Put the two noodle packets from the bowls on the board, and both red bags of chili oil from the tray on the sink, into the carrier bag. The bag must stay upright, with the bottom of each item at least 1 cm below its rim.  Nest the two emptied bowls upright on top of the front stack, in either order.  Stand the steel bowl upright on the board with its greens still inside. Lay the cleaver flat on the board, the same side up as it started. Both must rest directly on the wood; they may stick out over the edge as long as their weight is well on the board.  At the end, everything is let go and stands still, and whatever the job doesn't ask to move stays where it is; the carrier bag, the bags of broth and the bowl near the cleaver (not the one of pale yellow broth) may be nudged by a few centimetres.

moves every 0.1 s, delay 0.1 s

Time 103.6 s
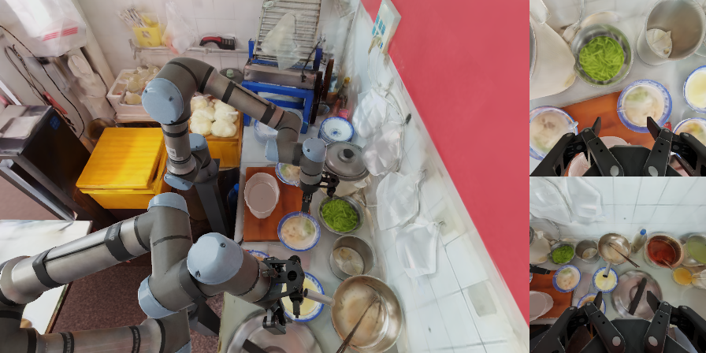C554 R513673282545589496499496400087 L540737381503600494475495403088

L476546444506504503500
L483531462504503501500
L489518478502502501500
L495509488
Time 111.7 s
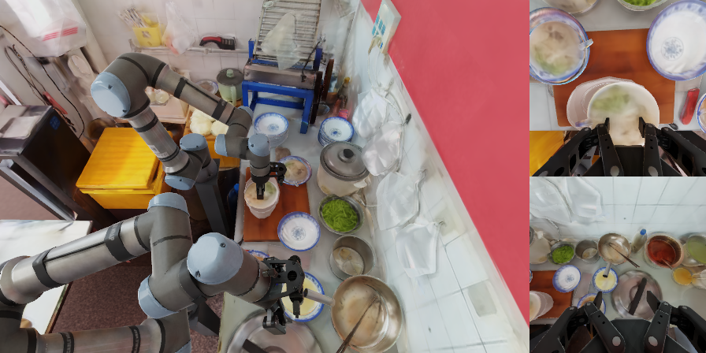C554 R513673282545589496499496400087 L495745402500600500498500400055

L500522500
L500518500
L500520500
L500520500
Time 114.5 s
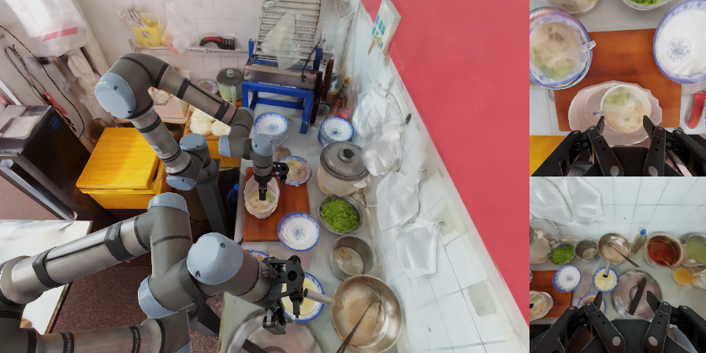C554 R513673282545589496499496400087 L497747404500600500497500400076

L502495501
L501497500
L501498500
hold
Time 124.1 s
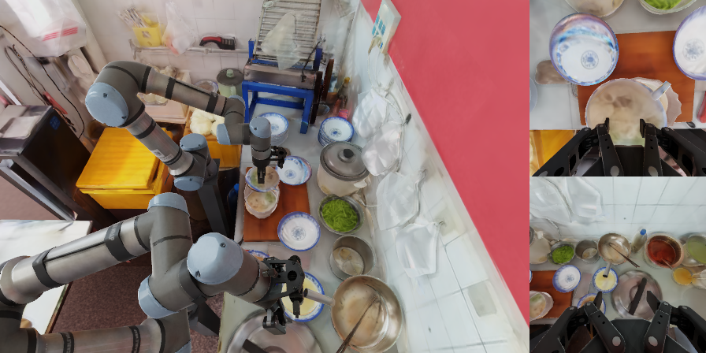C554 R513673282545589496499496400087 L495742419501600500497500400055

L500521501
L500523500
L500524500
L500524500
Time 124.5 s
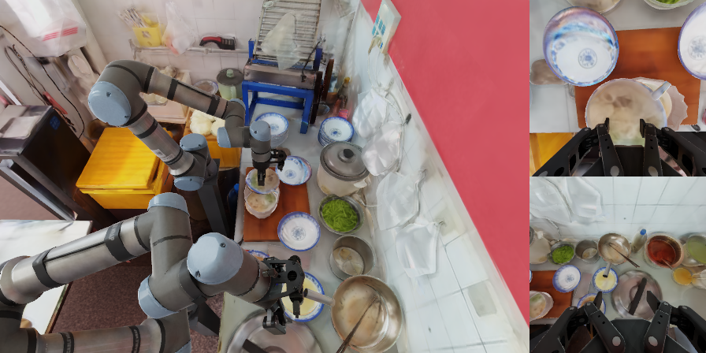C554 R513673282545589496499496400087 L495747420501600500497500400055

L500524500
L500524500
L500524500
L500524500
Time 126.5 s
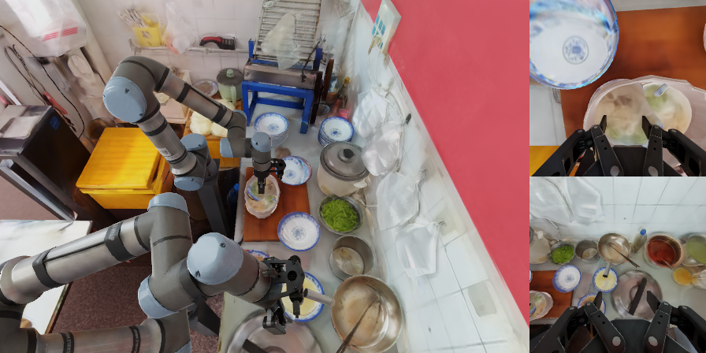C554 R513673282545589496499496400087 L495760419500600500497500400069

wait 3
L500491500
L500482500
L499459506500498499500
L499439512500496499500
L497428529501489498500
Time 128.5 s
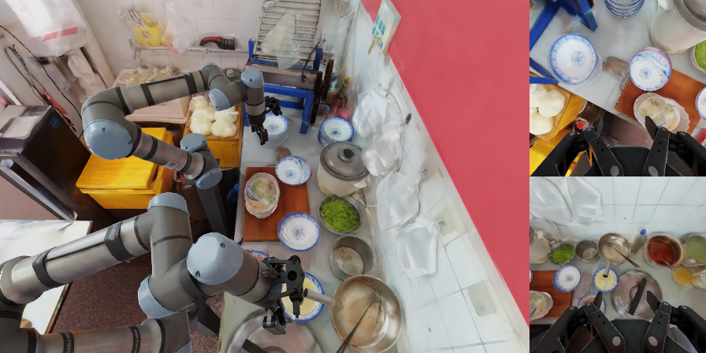C554 R513673282545589496499496400087 L491713456505600506548503412083

L477450551502477498500
L474448552502476497500
L468442557502474497500
L464438560503473497500
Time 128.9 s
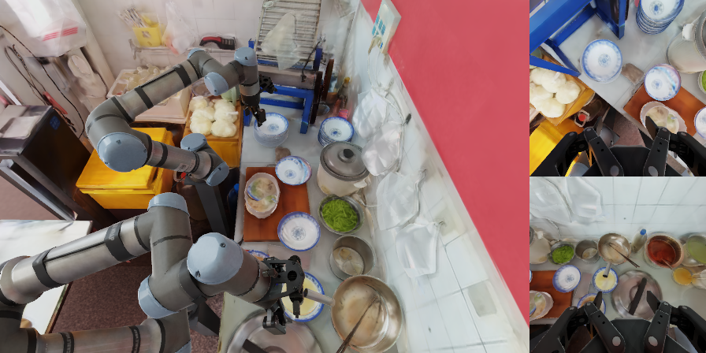C554 R513673282545589496499496400087 L486700469505599509565503424084

L471451546502479498500
L468450546502479498500
L465449547502478497500
L460443552502475497500
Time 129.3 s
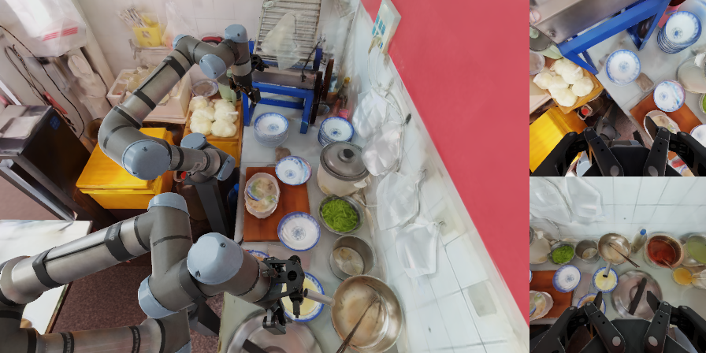C554 R513673282545589496499496400087 L478687482506599512579503439084

L456439556502473497500
L465452543502478497500
L464451544502478497500
L463449546502477497500
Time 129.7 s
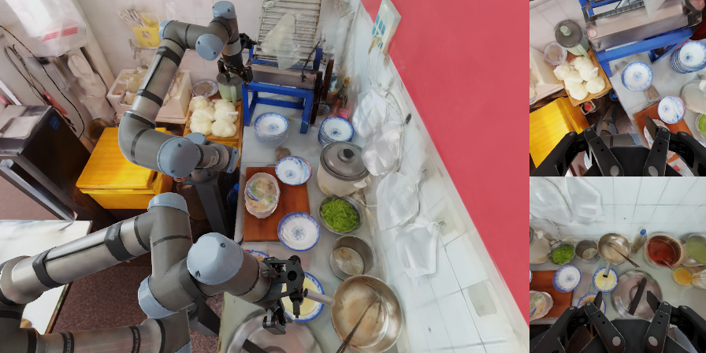C554 R513673282545589496499496400087 L469673495506599514590501456084

L471460537502482498500
L479471527501487499500
L487484515500492499500
L494492508500496500500
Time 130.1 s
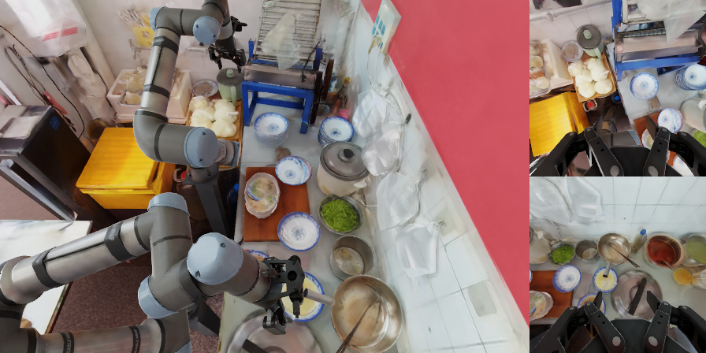C554 R513673282545589496499496400087 L462664503505598517596500471084

L497496503
L499498502
hold
hold
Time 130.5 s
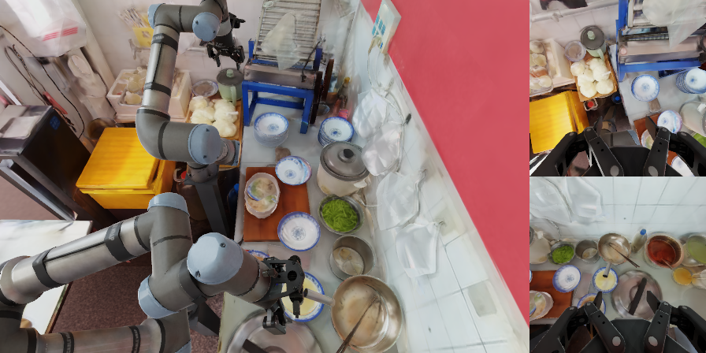C554 R513673282545589496499496400087 L461662505505598517596500473084

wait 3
L499502505
L496504520
L490509544499502499500
L480516573499503499500
L466524601499504499500
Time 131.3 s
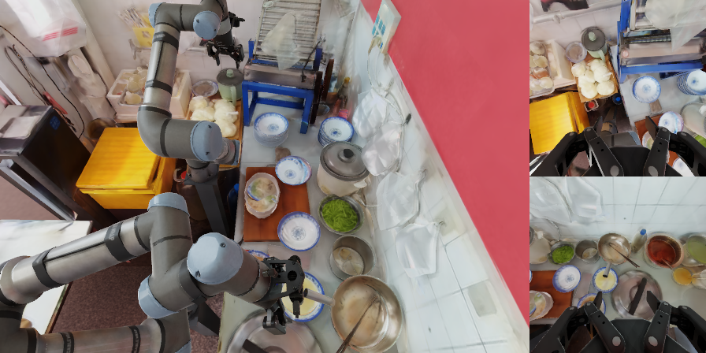C554 R513673282545589496499496400087 L460663510505598517596500473084

L446535624499505499500
L452530602499504499500
L432540612500504499500
L446531581500503499500
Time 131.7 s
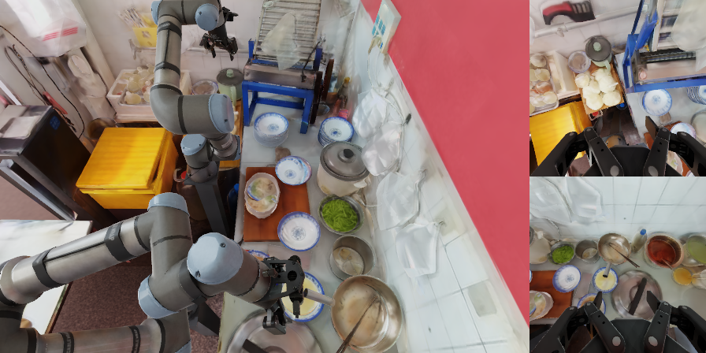C554 R513673282545589496499496400087 L450669535506599516595499470084

L422543594501504498500
L394557602501505498500
L408549583501504498500
L429538559501503499500
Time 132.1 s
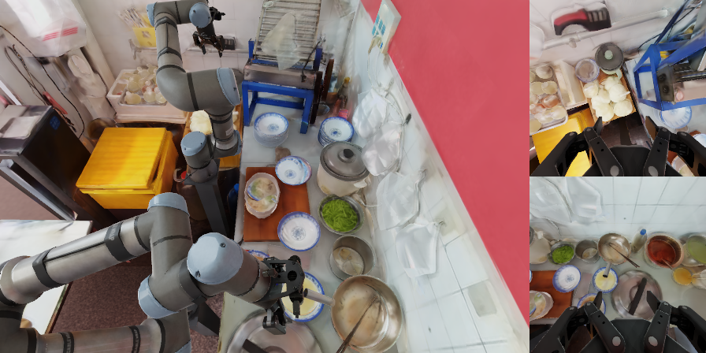C554 R513673282545589496499496400087 L433679558507598516594498467084

L409549560502503499500
L380564562503504498500
L395556552502504499500
L369571549503504499500
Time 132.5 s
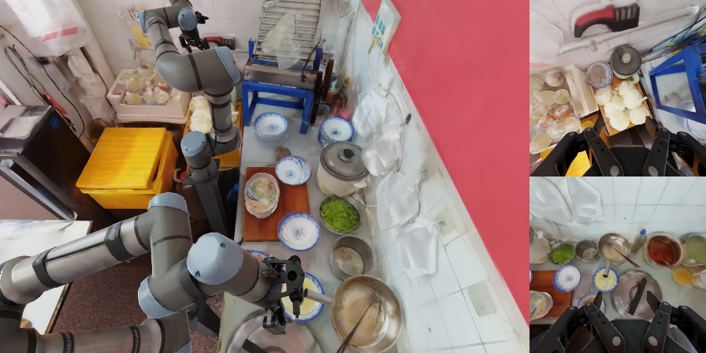C554 R513673282545589496499496400087 L410691575509598517593498464084

L401554532502503499500
L382566526503503499500
L411550516503503499500
L394561511504503499500
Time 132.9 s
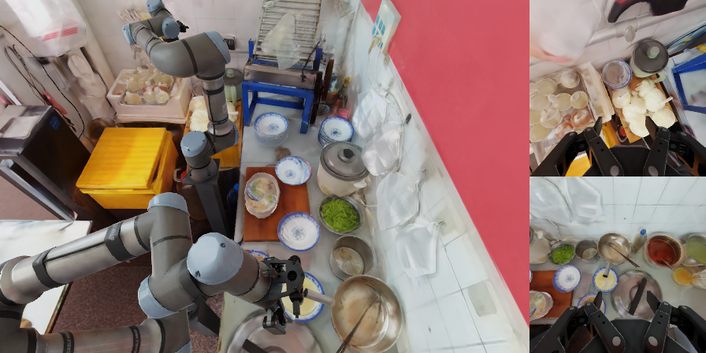C554 R513673282545589496499496400087 L383705584510598518592498461084

L385568503504503500500
L407555500503503500500
L407557494503503500500
L419551491503502500500
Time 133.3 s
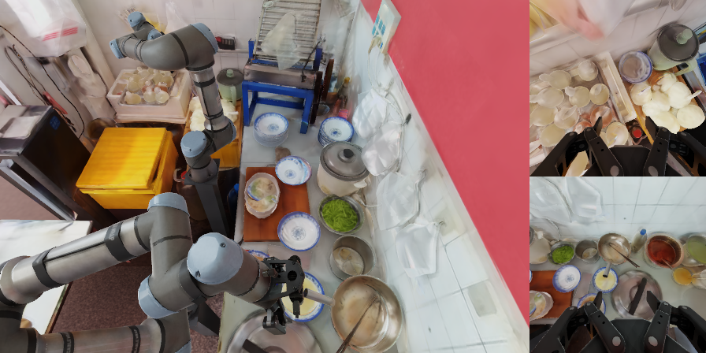C554 R513673282545589496499496400087 L358720586511597521591499459084

L434542490503502500500
L454529492
L472518495
L486510497
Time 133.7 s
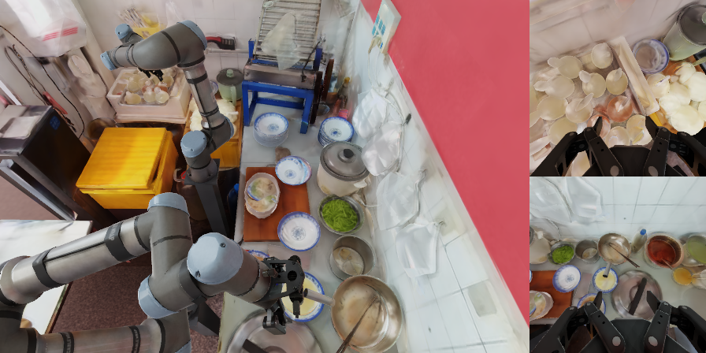C554 R513673282545589496499496400087 L342730584511597523590500457084

L493506498
L497503499
L499502499
hold
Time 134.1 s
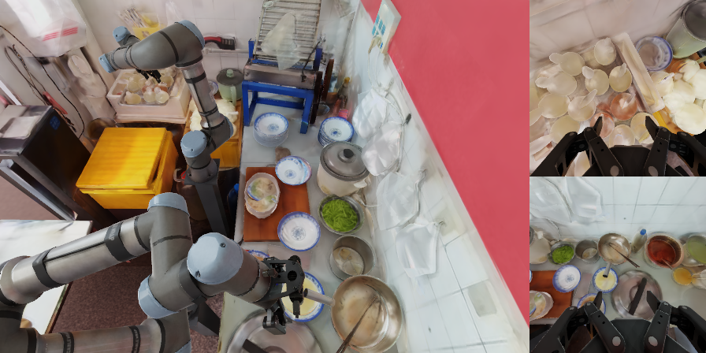C554 R513673282545589496499496400087 L339731584511597523590500457084

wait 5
R503503503
R510511511503500501500
R521523523507500502500
R532540537512499504500
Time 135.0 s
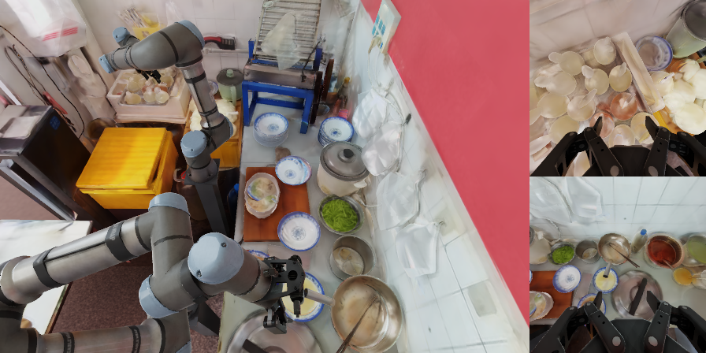C554 R514674283545589497499497400087 L339732584512596524590500457084

R542556551517499506500
R549572563521499508500
R551586571524499510500
R548597577527500511500
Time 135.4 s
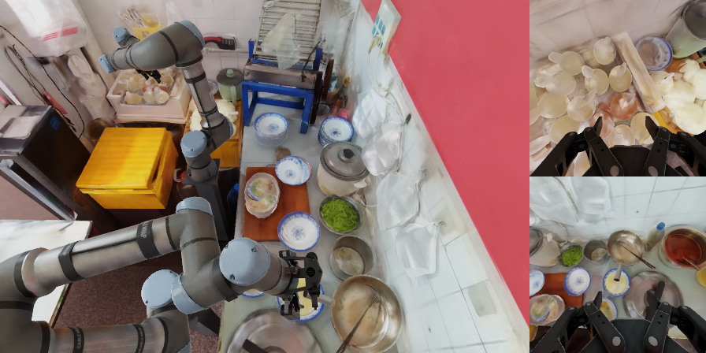C554 R523686294541591508499510400087 L339732584512596524590500457084

R535577560521500509500
R528581561523500510500
R520585561524500511500
R514592564527500513500
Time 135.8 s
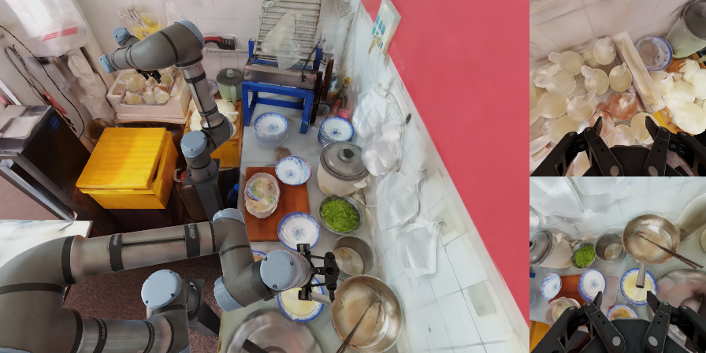C554 R534709312532590529498531405087 L339732584512597524590500457084

R505595564528500514500
R496592560528499514500
R487584553527499514500
R480573546525499513500
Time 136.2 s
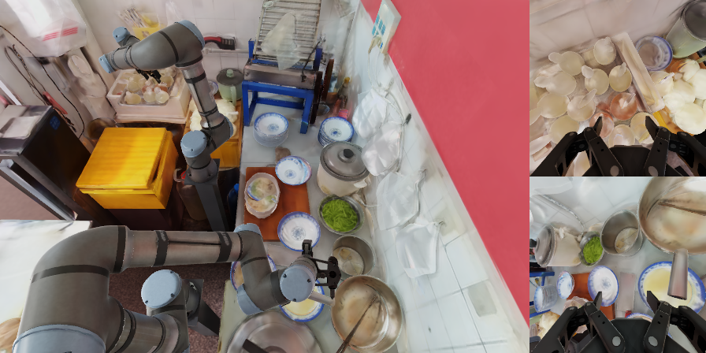C554 R536729326524585547494550413087 L339732584512597524590500457084

R477560537522499512500
R477547529518500510500
R481533520513500507500
R487521512508500505500
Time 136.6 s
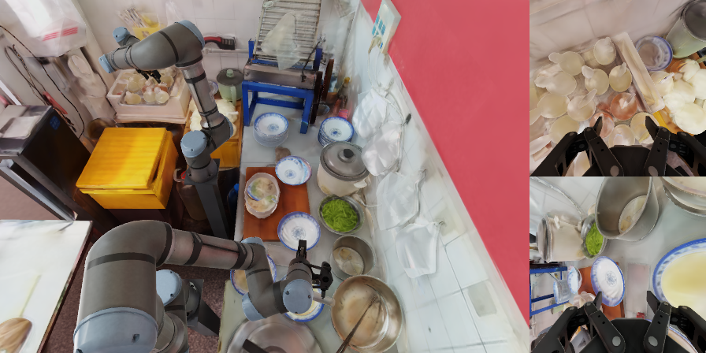C554 R531744336515576563489564424087 L339732584511597524590500457084

R492512506505500503500
R496506503
R498503501
hold
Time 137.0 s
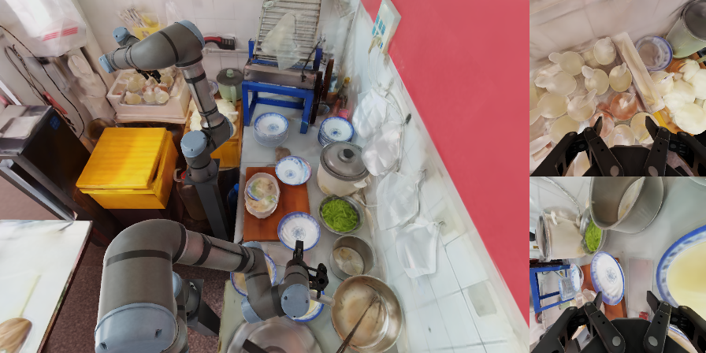C554 R529748338513573567487568428087 L339732584511597524590500457084

hold
hold
hold
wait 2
R501504504500500500460
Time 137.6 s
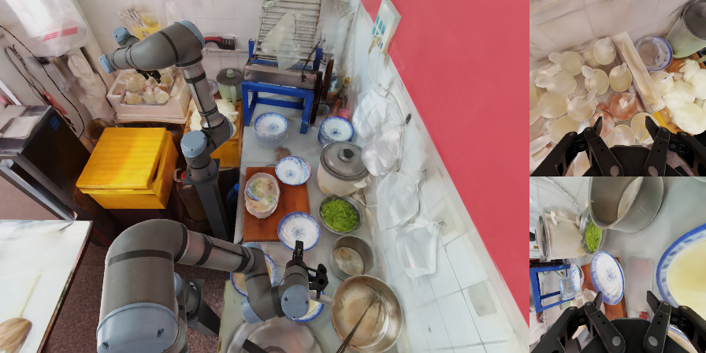C554 R529749338512573567487568428087 L339732584511597524590500457084

R502509508500500500460
R503513512500500500460
R503515514
R503516515499500500460
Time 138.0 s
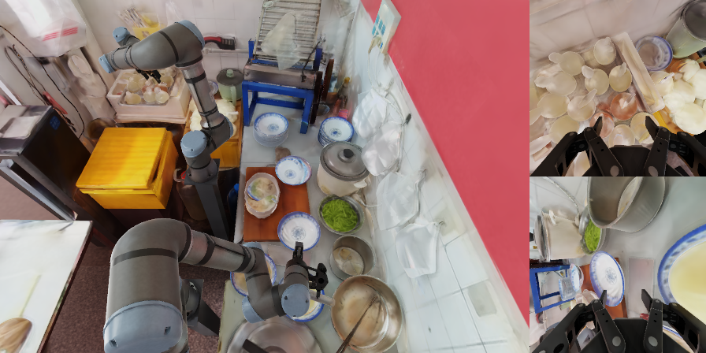C554 R529750339513573567486568428063 L339732584511597524590500457084

R503517516499500500474
R503517516500500500483
R503517516500500500483
R502514513
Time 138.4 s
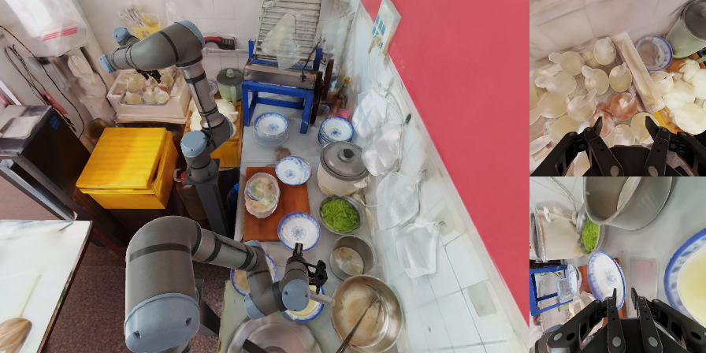C554 R530754343513573567486568428031 L339732584511597524590500457084

R502512511
R501508507
R501505505
R500503503500500500470
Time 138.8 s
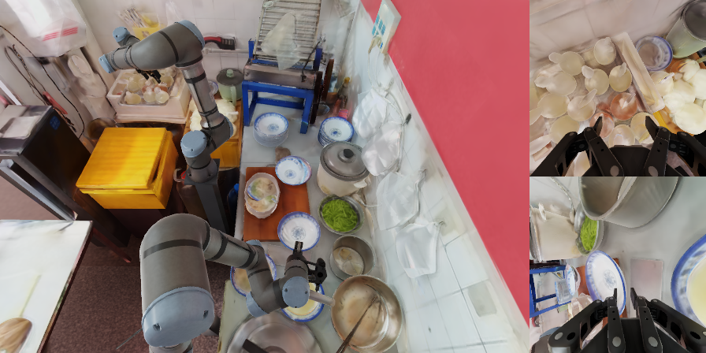C554 R530757346513573567486568428030 L339732584511597524590500457084

R500501502500500500470
R500501501500500500470
hold
R500500500500500500486
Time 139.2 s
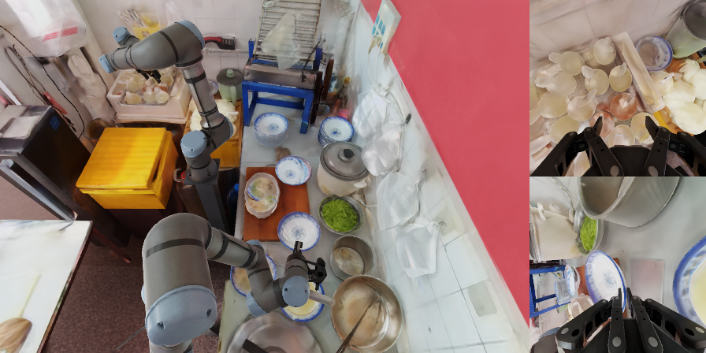C554 R530758346513573567486568428009 L339732584511596524590500457084

R500500501500500500495
R500499500500500499495
R500499500500500500495
R500500500
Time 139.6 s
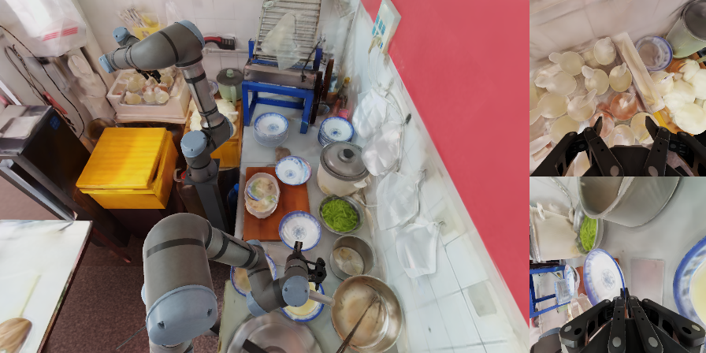C554 R530758346513573567486568428005 L339732584511596524590500457084

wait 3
R501490500
R501481500
R500463512
R498447523
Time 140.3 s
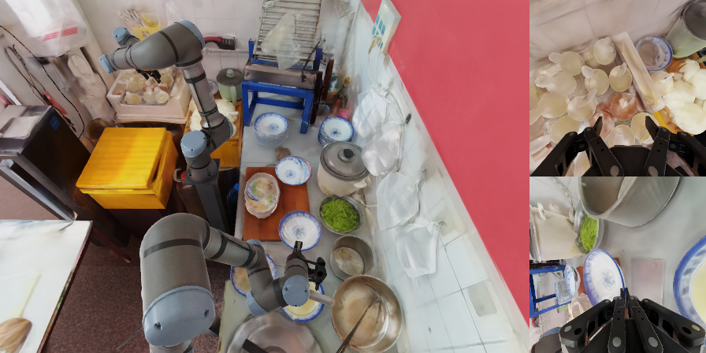C554 R530756346512573567486568428005 L339732584511596524590500457084

R496441541
R494439555
R492440565
R491442572
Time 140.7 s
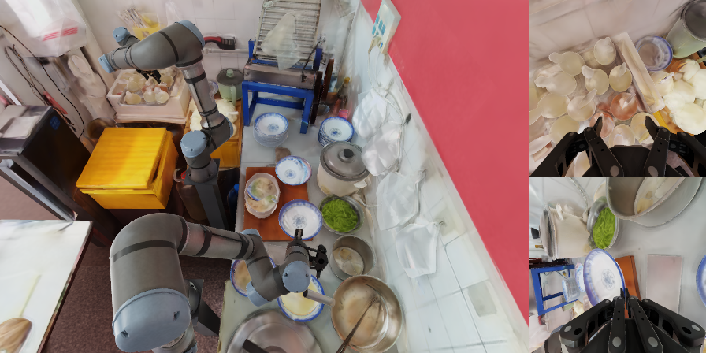C554 R530743354512573567486568428005 L339732584511596524590500457084

R493456556
R493457558
R493456560
R495466547
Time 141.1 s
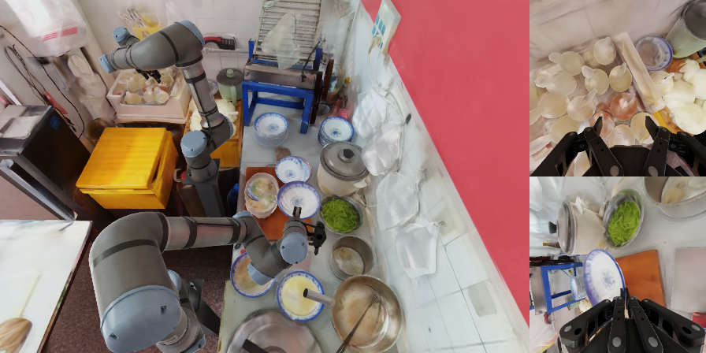C554 R528731370512573567486568428005 L339732584511596524590500457084

R496475534
R498485520
R499492510
R500495505
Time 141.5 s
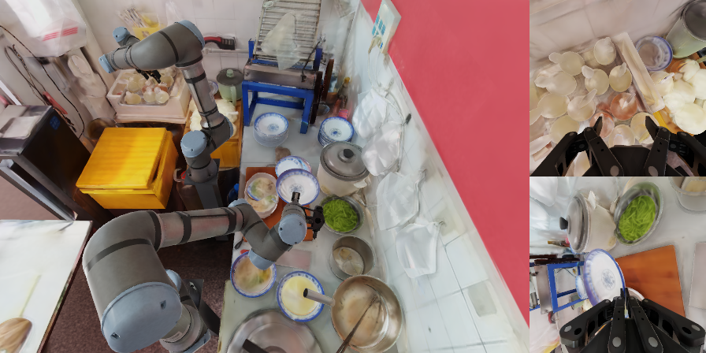C554 R527725379512573567486568428005 L339732584511596524590500457084

R500497502
hold
hold
hold
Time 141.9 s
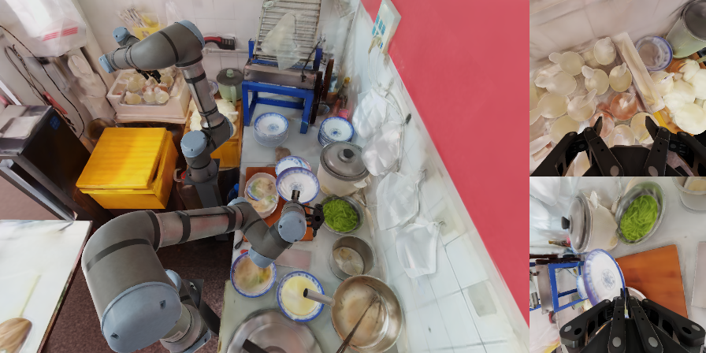C554 R527724380512573567486568428005 L339732584511596524590500457084

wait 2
R502500505500499500495
R506498521500497500495
R513494545500493500495
R517492575500489500495
R520490606500486500495
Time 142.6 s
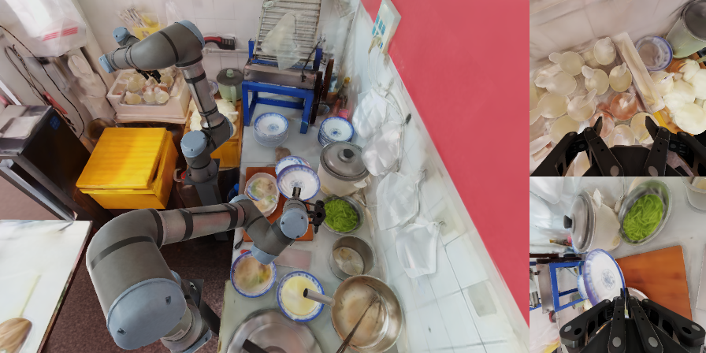C554 R528723384511573567488568428005 L339732584511596524590500457084

R518491634500482500495
R512494611500486500495
R505497627499484500495
R495501641499482500495
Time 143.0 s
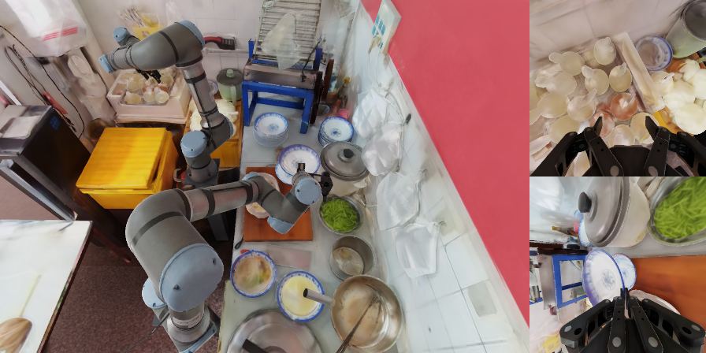C554 R533720411503573568497568427005 L339732584511596524590500457084

R493502615499485500495
R484506630500483500495
R472511638500482500495
R475511611500486500495
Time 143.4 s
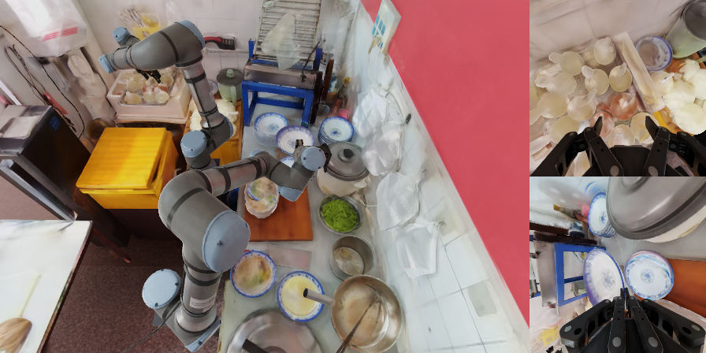C554 R532720442494573568507568427005 L339732584511596524590500457084

R465515618500485500495
R457518616500485500495
R451520614500485500495
R451520602500486501495
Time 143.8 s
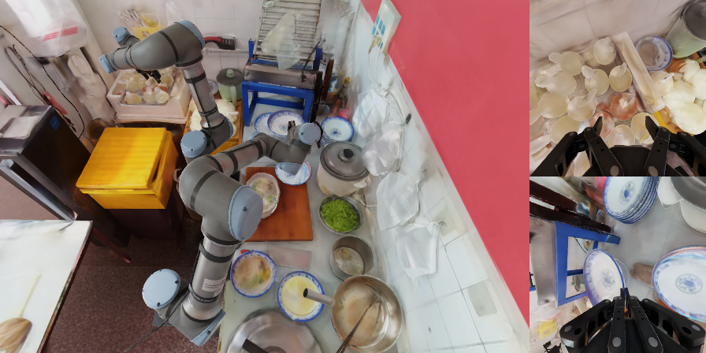C554 R525723471485573567517568429005 L339732584511596524590500457084

R459517579500489501495
R471513552499492501495
R482509530499495500495
R490506515
